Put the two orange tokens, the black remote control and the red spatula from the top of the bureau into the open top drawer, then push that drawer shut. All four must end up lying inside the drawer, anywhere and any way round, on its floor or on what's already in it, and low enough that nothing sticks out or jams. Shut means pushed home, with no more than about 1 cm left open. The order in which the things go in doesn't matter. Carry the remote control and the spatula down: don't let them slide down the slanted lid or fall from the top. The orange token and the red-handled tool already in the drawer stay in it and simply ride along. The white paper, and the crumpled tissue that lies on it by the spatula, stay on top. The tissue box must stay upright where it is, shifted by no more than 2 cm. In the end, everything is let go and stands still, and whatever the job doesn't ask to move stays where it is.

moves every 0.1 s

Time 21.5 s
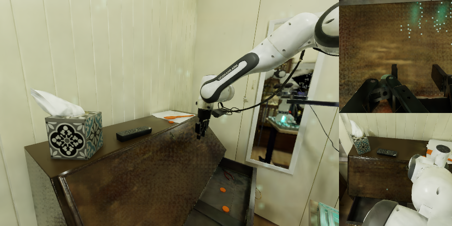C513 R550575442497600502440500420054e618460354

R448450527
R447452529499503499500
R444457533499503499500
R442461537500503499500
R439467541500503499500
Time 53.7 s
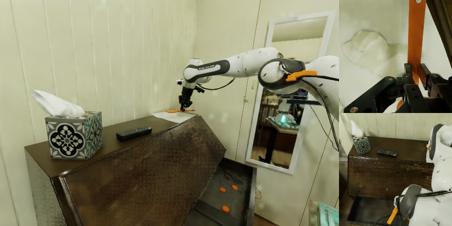C513 R528549496486597522552526418019e606490383

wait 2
R508500487500499500490
R515500474500498500490
R518499471
R526498460500497499490
R531498452500497499490
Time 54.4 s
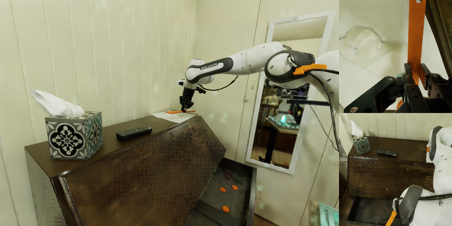C513 R529550492484596522553527420019e610483380

R535500445500497498490
R533502451500498498490
R534506449500498498490
R534511448500497498490
R536515445500497499490
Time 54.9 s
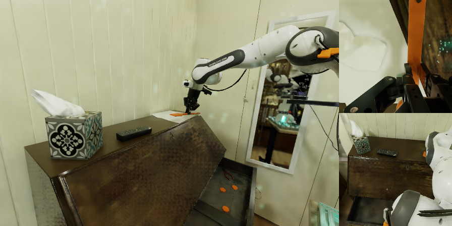C513 R536551479484597520557526422019e616470370

R532512453
R532515453501498499490
R531519453501497499490
R532523450501497499490
R528519458
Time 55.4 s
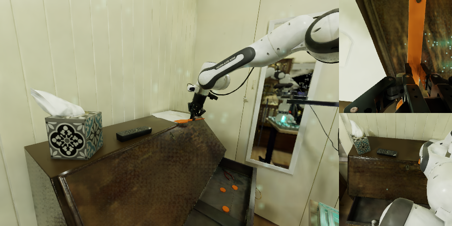C513 R543558466483597518560525424019e621462361

R528521459502498499490
R528524459
R528528456502498499490
R526523462
R526523462501498500490
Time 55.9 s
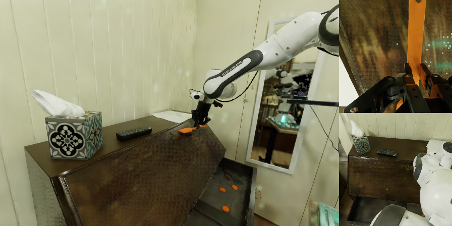C513 R548568455483597518563525426019e623459355

R526524461501498500490
R528527458502497500490
R526522464
R526523463502498499490
R526523462502498499490
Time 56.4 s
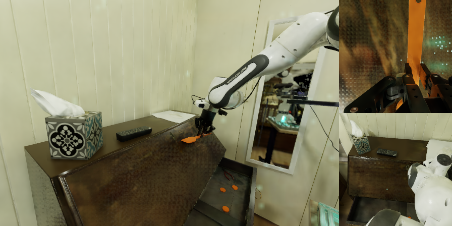C513 R552578445482597518565525429019e624457352

R527527459502498499490
R525521464
R526522463501498500490
R526523462502498500490
R528526460502497500490
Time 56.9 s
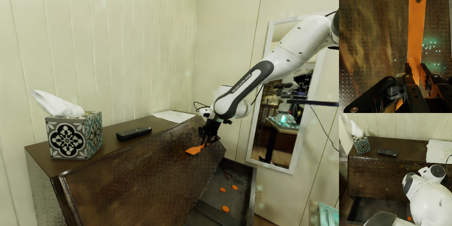C513 R556587435481597517567525431019e625456350

R525520465
R526521465502498499490
R526522464502498499490
R528526461502497499490
R525521466
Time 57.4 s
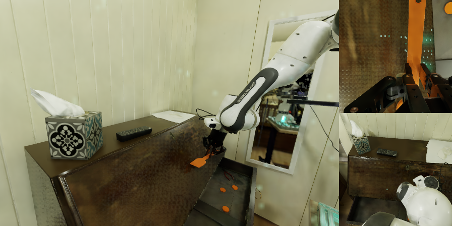C513 R562598424480597516570525434019e624456350

R525522466
R525525466502498499490
R526529462502497499490
R523525468
R522528468501498500490
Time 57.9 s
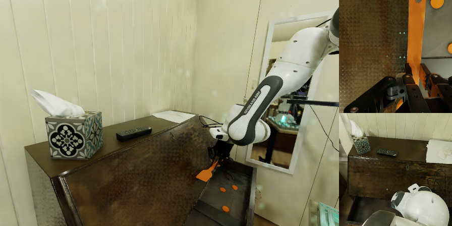C513 R567607413480597516573525436019e623457351

R522530469501498500490
R524535466501497500490
R521529471
R519533473
R517536476501498499490
